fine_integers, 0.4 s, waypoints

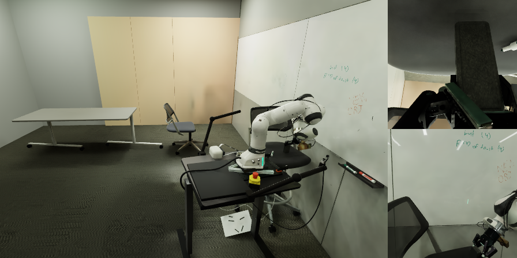R 502 261 -1, -7 74 -67, -99 -10 -1, 50. Camera -825 -1224 824, 23 91 -35, 97 -24 0
50198,26140,-139,-18248,16389,8037,4973

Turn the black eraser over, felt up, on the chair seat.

51000,26427,-939,-18446,15680,8124,955
